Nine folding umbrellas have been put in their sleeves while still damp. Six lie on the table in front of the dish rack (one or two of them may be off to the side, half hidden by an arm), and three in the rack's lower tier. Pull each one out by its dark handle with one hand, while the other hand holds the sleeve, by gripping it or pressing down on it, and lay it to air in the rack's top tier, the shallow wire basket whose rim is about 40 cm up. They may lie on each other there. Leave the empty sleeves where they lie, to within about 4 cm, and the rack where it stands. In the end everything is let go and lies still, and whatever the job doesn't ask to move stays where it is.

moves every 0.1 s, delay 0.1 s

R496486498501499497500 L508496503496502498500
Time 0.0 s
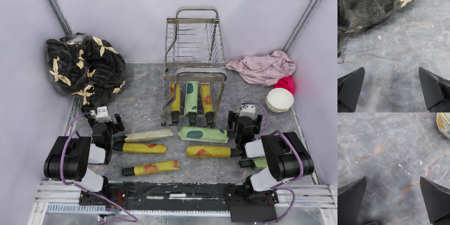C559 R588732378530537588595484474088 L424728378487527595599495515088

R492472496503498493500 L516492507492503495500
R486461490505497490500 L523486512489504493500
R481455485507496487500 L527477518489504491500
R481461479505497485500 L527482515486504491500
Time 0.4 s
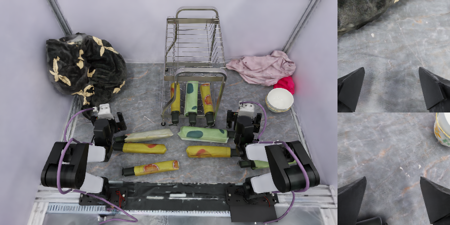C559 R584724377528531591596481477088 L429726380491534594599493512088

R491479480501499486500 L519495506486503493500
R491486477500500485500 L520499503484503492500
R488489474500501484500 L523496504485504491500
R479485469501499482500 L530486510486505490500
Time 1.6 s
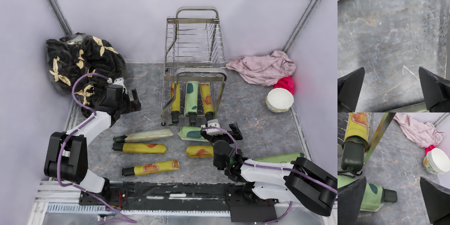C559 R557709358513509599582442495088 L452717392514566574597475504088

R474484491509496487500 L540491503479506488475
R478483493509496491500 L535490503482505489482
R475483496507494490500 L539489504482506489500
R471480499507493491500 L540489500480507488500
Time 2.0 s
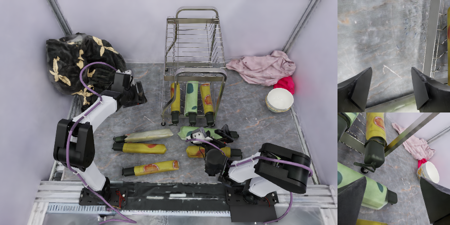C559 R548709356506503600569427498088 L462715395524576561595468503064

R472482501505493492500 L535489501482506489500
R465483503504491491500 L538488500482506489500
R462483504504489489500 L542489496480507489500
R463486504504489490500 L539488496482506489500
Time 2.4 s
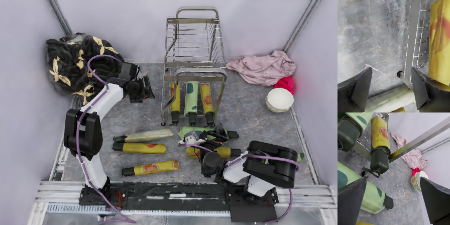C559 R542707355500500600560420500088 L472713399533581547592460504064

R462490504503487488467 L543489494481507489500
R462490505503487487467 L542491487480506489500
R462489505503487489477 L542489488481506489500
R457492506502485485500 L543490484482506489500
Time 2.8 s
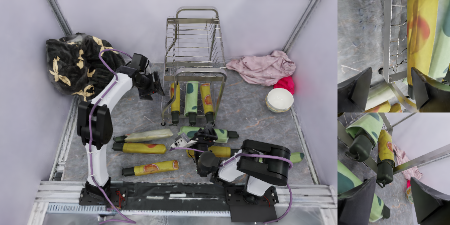C559 R534706356489499599548413504056 L484712401543584533588453504064

R455497507501483481500 L544490479482506490500
R455504508500482478500 L531491481486504492500
R456510509500481476500 L519491485490502494500
R467510508500486482500 L507492488492500496500
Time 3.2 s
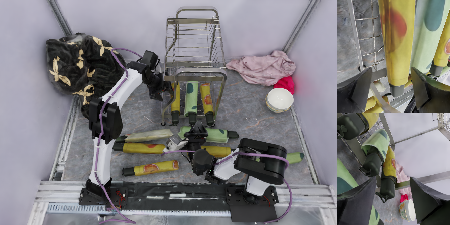C559 R523706358475502597532406510055 L497711398550584520585448505064

R473511508501487484500 L502491494495499497500
R478510509501489488500 L501490497497499497500
R479509509502490489500 L501491499498500497500
R480506508502491492500 L501492500498500497500
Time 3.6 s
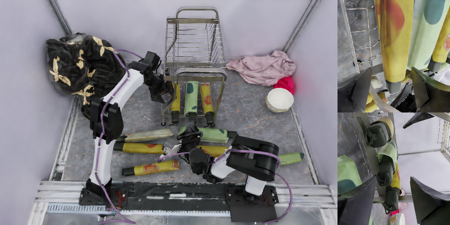C559 R518712360465509593512402514055 L498711395551584516585447507064

R483499506502493496500 L500495500
R485496506502494499500
R487495506502495500500 L499502499
R487498506502495499500 L499503500
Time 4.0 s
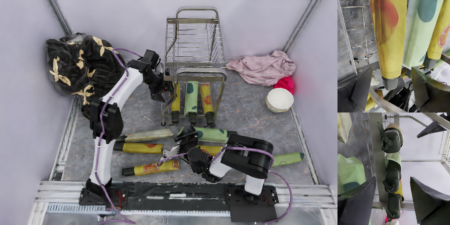C559 R515715360460513591502401515055 L498709396553583516583445507064

R488500506502496498500 L500502500
R487499506503496499500
R488496506503496500500
R489492506503497503500
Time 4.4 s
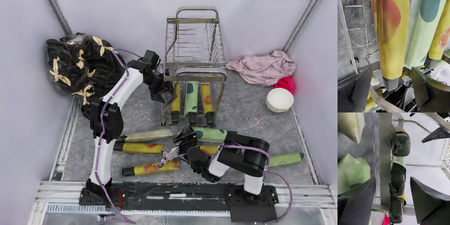C559 R514719361457517589495401516055 L498709395553583515583445508064

R490487505503498505500
R491486505503499505500
R491486505503500505500
R492486505503500506500
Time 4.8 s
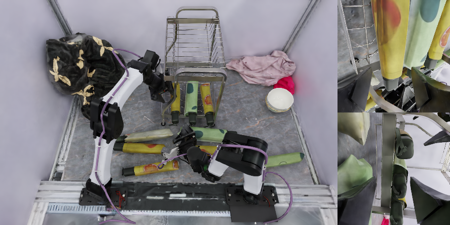C559 R514720361456517588493402516055 L498709395553583515583445508064

R493488504503500505500
R497492502502500504500
R499496501
hold
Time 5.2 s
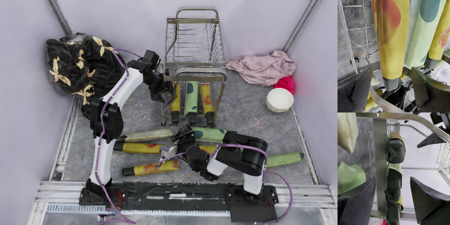C559 R512717362455513588497401513055 L498709395553583515583445508064

hold
hold
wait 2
R496502507 L504507501
R493503514500499499500 L507514502501499500500
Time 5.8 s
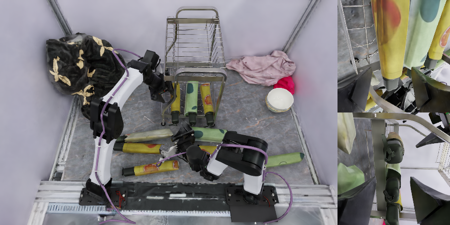C559 R512716362455513588498401513055 L498709395553583515583445508064

R489504520 L511520502
R488505522 L513528500
R487505520 L514531499
R487506519499497498500 L516533499
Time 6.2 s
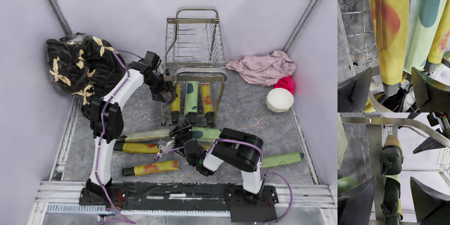C559 R509716369456511589500401512055 L500712397554582517582444508064

R491508512498497497500 L512529499
R492509510498498496500 L509528499498499502500
R493510508497498496500 L507526499498498503500
R494509506498499496500 L506522498499498503500
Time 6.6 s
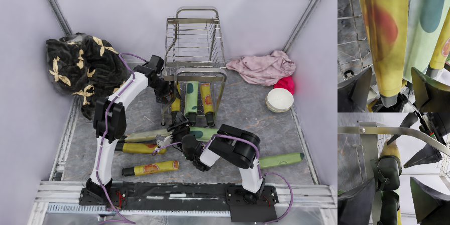C559 R506716374455510589501401512055 L504716397555582517582443507064

R496509505498499496500 L504521497498499503500
R498509503498499496500 L502521497498499503500
R498509502498499497500 L502518497498499502500
R499508501498499497500 L502517496498499502500
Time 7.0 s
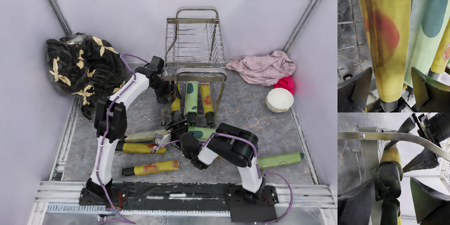C559 R505717376454510588500401512055 L505718398555582518582444508064

R499507500498499497460 L500516496498499503460
R500506499498500497460 L499516495498500503460
R500500498494500497460 L499512495498500503460
R500493497491500497465 L500507494498500502460
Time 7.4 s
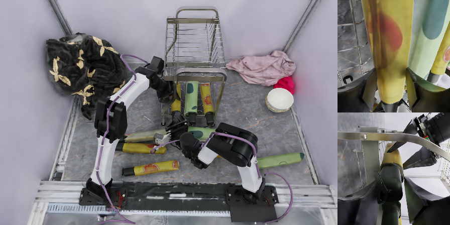C559 R504717376454511588500401512036 L505719398554582518582444508044

R500493497491500497465 L500507494498500502460
R501494497493500499465 L500507494498500502460
R500497498495500501490 L499508495498500503490
R500497498497500503490 L499508496499500503490
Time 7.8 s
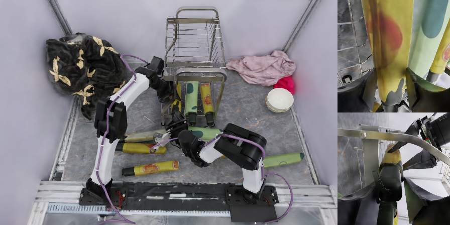C559 R505716376454518587495402517036 L505718398555582517582443508044

R500497498497500503490 L499508496499500503490
R500497498497500503490 L499508496499500503490
R500498498497500503490 L499507496498500503490
R500498499498500503490 L499507496498500503490
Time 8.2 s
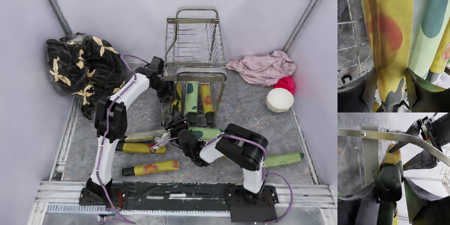C559 R505716376454519587495402519035 L505718397555582517582443508044

L498507497499500503490
L498508497499500503490
L498508498499500503490
R500498494 L498507498499499503490
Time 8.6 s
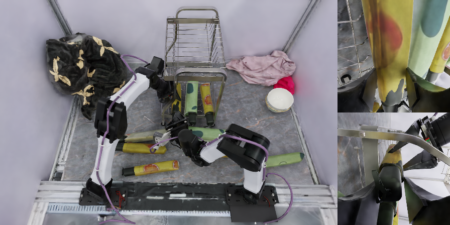C559 R505716375454519587496402520035 L505718397556581517582443508044

R500497488 L498507498499499503490
R501495477 L498508497499500503490
R502494467 L498508498500500503490
R502491456 L498507501
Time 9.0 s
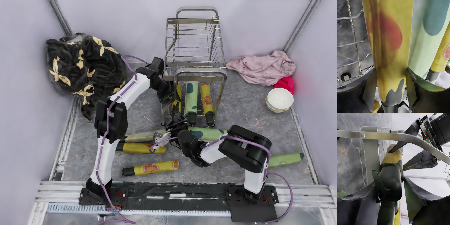C559 R505715373455520587499403522035 L505719396555582515582444509044

R502490450503500498490 L497506503
R502491459503500497490 L496506503
R503491459504500497490 L496506503
R503491459504500497490 L497506502
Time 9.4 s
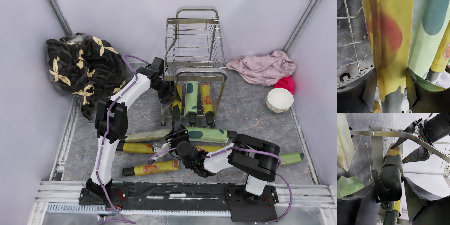C559 R505713361455521587500403523035 L506719396555582515582444508044

R503491462504499497490 L498505501
R503490458504499497490 L498505501
R504489459504500497490 L498505501
R505490465504500497490 L497505501
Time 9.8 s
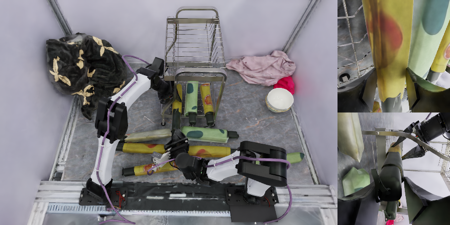C559 R504711349454521586500403523035 L506719396555582515582444508044

R505490462504500497490 L497505501
R506490461505501497490 L498505501
R506491466505501496490 L498505501
R507491468505502496490 L498505501
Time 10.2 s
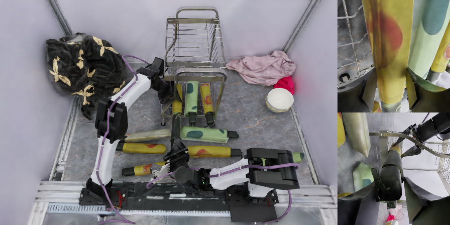C559 R503709337452520586500403523035 L506719396555582515582444508044

R507491474504502496490 L497505501
R507491475504503496490 L497505501
R506490479505504497490 L498505501
R507488487506506497490 L498505501
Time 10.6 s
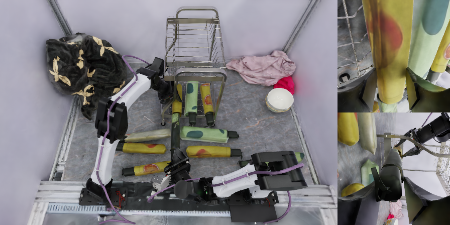C559 R503708327449521583498403524035 L506719396555582515582444508044

R509487492506507497490 L498505501
R510486495507508497490 L497505501
R510485495507507497490 L498505501
R509485494508507497490 L498505501
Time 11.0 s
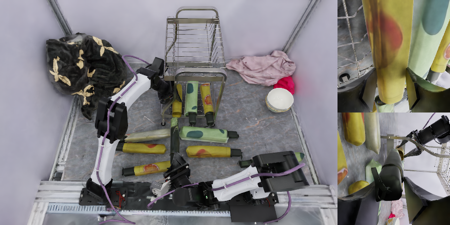C559 R503709323448523583498403525035 L506719396555582515582444508044

R509485494508507497490 L498505501
R509485494508507497490 L497505501
R509485496508507497490 L497505501
R510485500508508497490 L497505501
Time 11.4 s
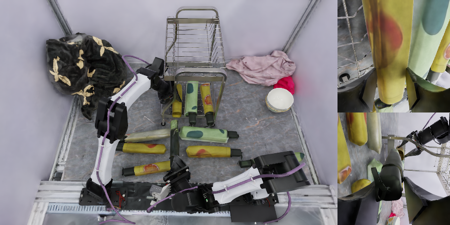C559 R503708319448523582498403526035 L506719396555582515582444508044

R510485503509508497490 L498505501
R510485504509508497490 L498505501
R509485504509507497490 L498505501
R509485504509507497490 L497505501
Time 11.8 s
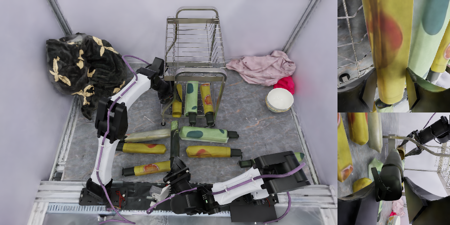C559 R503708319449523583498403526035 L506719396555582515582444508044

R508486504508506497490 L497505501
R508488503507505497490 L498505501
R506491503506504498490 L498505501
R505494502504503498490 L498505501
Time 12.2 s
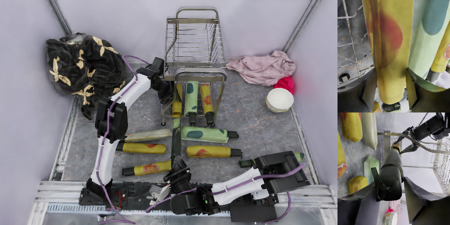C559 R504706319452520585498402522035 L506719396555582515582444508044

R503496501503502499490 L497505501
L497505501
L497505501
R499502500 L498505501
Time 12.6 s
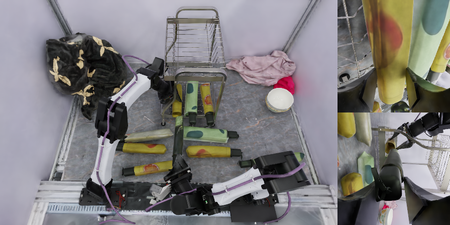C559 R505704320454517587497402518035 L506719396555582515582444508044

R499502500 L498505501
R499503500 L498505501
R499503500 L498505501
R500503500 L497505501
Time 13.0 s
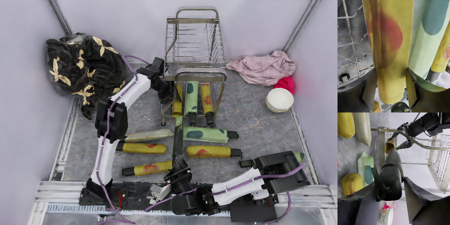C559 R505704320454517587498402518035 L506719396555582515582444508044

R500503500 L497505501
R500503500 L497505501
R500503500 L498505501
R500503500 L498505501
R500503500 L498505501
R500503500 L498505501
R500503500 L497505501
R500503500 L497505501
R499496495500498500490 L498509501
R498490489 L499513501
R496477482502496499490 L498512501500499502520
R495463477503495500490 L498512501500499502520
R497461482503497502490 L497512502500500502519
R500455488505498502490 L497499500
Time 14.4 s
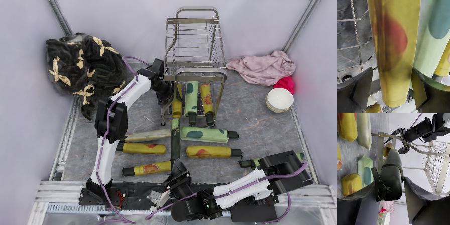C559 R503700314448517584495402517035 L505722396552584517584446510062

R504454492507500499490 L495484501500502497500
R504449493509499497490 L493475500500502497500
R503454493508500498490 L492474499500502497500
R503451495508500499490 L490466501501502496500
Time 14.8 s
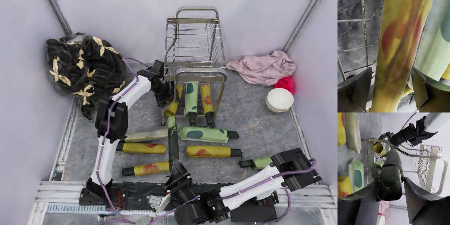C559 R502689310444514582496401514035 L503724395549586516585449511063

R504450497509500498490 L489459502502502495500
R503444497509499499490 L487452503503503494500
R502449497507499501490 L489453502503503494500
R503446497506500502490 L492455500503503494500
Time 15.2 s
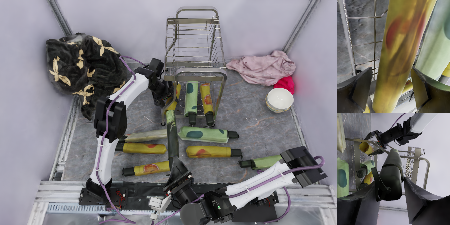C559 R502678309442509581493400506035 L499722396548587515586451513063

R503446498507500501490 L496457498503503494500
R502443497507499501490 L498457497504504493500
R502451498506499502490 L500458498504503493500
R503449499505498502490 L501459499505503492500
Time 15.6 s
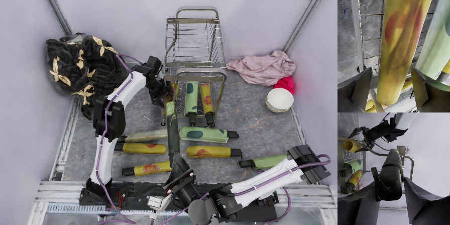C559 R503665309443503582493400499035 L497720396547587513587452513063

R504447499506498501490 L501459500505503492500
R503442499506497501490 L501459500505503492500
R502449498505497502490 L501459500505503492500
R503450500505497502490 L502459500505503492500
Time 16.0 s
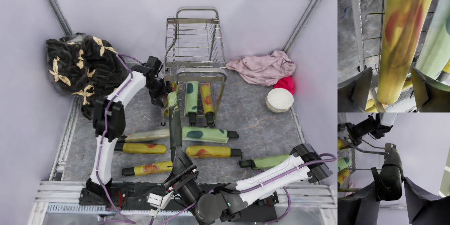C559 R504653309444499583493400495035 L497720396547587513587452513063

R503450503506496501490 L502462501505502492500
R503445504506495500490 L504472500504502494500
R501451504505495501490 L504487498501502496500
R502452510505495501490 L504502498
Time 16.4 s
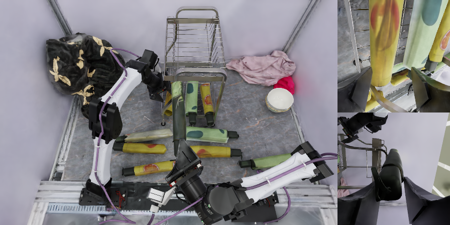C559 R507641310446496584494400492035 L496708397552583518583446509063

R501456517506495498490 L502511498
R500455522507495497490 L501512499
R496462516506492497490 L501512500
R496467519505491497490 L501512501
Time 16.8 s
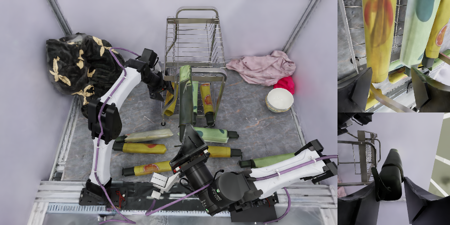C559 R511629317451494587496400491035 L497707396554582517583444508063

R494474524504490497490 L501511501
R494475531502490497490 L501511501
R494479525501490499490 L501509501
R495483524499489500490 L501505501
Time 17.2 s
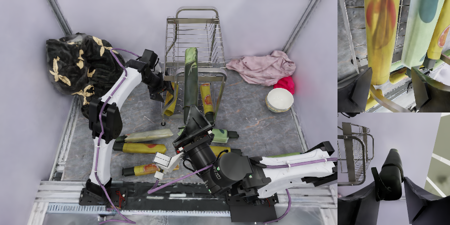C559 R514622327453494588492401489035 L497709396553583516583445509063

R495487526498489501490 L501501500
R496487534497490501490 L500499500
R496488528497491502490
R497489527497490503490
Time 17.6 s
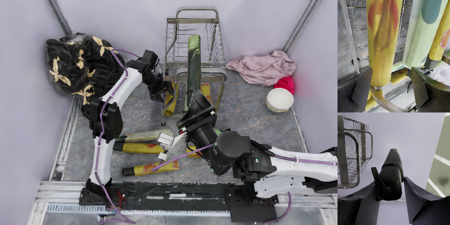C559 R517620338454497589490401491035 L497710396553583515583445509063

R495491528496490504490
R494491534495490504490
R495489528496491505490
R495489528496491506490
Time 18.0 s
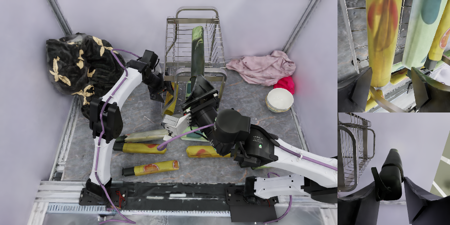C559 R520620350455501589489401496035 L497709396553583515583445509063

R495489528496491506490
R496487535496491507490
R496486528497493508490
R498485528498493509490
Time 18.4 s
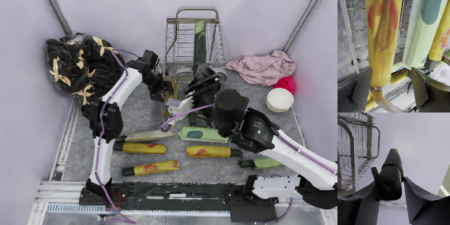C559 R523621362456508590487401503035 L497710396553583515583445509063

R498483528498492509490
R499479534498492510490 L500498500
R499478528500494510490 L500498500
R499478528500494510490 L500498500
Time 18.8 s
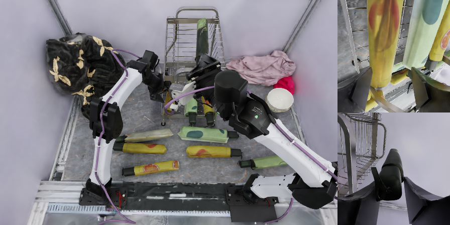C559 R525623373458514589488401510035 L497710396553583515583445509063

R499478529500494510490 L500498500
R500475535500494510490 L500498500
R500474529502495510490 L500498500
R501476529502495509490 L500498500
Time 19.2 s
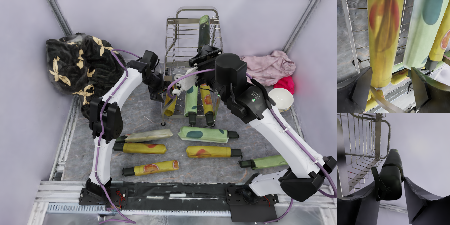C559 R528625385459519589489402516035 L497710396553583515583445509063

R500475529502494509490 L500498500
R501472535502494510490 L500498500
R500471529504495510490 L500498500
R501474526504496509490 L500498500
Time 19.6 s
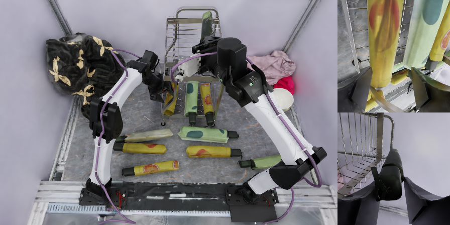C559 R531626396460524589491403522035 L497710396553583515583445509063

R498474520504495509490
R497470518505495509490 L500498500
R496469516506495509490
R498470511506495508490
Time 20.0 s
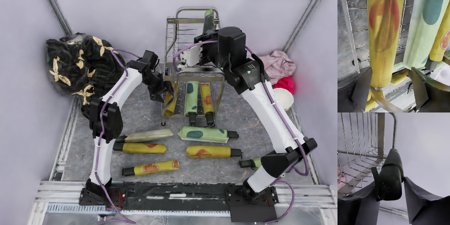C559 R533627404461527588492404526035 L497710396553583515583445509063

R499471509506496508490
R498470507507496508490
R497470507508496508490
R497470507508496508490
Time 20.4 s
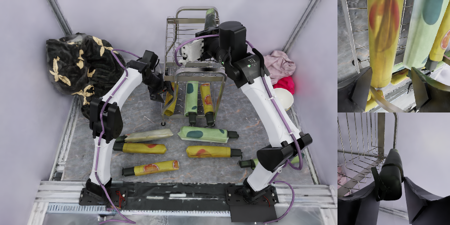C559 R534627408462529588493404529035 L497710396553583515583445509063

R497470508508496508490
R498469508508496508490
R497468506508496508490
R496468502509496507490
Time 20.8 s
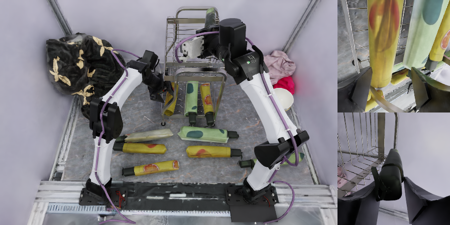C559 R535628411462530587494405530035 L497710396553583515583445509063

R495468499509496507490
R495469498509495507490
R495468498509495507490
R495468498509496507490
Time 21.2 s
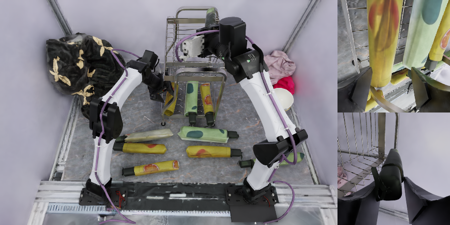C559 R535628412462531587494405531035 L497710396553583516583445509063

R496469499509496507490
R497476500508498506490
R497484502506499504490
R499490501504500503490
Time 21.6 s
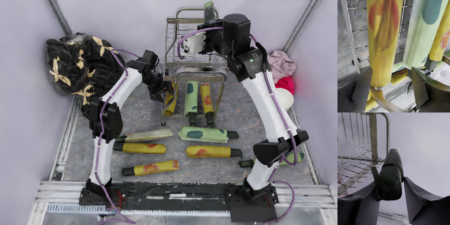C559 R534622411458525587497403526035 L497710396553583516583445509063

R500494501503500502490
R500497500
hold
R501502500
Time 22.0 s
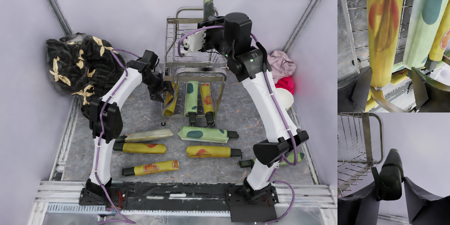C559 R533619412457520588500402522035 L497710396553583516583445509063

R501504499
R501505499
R501505499
R501505499
R501502499
